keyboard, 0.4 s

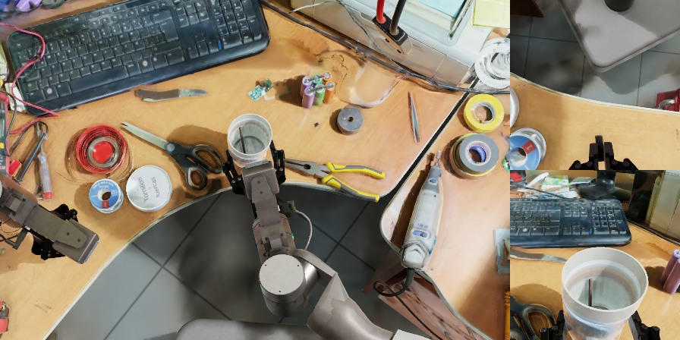R -7 1212 350, -21 38 90, 97 -2 23, 64. L -293 1208 194, 34 92 -21, -49 -1 -87, 6. Camera 1264, 0 97 26, 100 0 0

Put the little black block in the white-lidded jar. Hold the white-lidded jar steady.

R> d20 r13 w6 i2 q1 l7 x41 L> d30 r13 w48 q9 x6
